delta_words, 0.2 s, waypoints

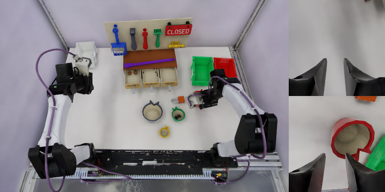R 291 868 445, -30 94 14, -27 -23 94, 36. L -291 756 480, 19 71 68, 97 0 -26, 28. Camera 957, -2 87 49, 100 3 0

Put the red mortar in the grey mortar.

R left 2 down 20 away 1 tipnear 1 L tipaway 0 open 1
